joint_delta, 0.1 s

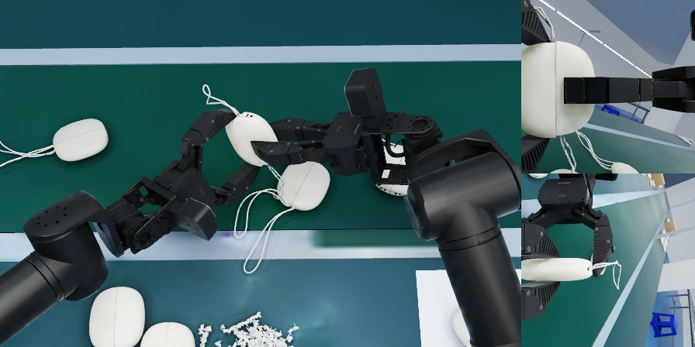R joints -29 -19 16 -98 -12 49 57, 568 -13 172, 32 85 -43, 90 -42 -16, 28. L joints -43 40 -65 -83 -12 -9 11, 597 10 155, 74 -67 0, -30 -33 -89, 101. Camera 111 -6 861, 50 0 -87, -1 -100 0

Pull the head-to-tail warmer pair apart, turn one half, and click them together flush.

R505491491487496507505472 L500500500499500500500459
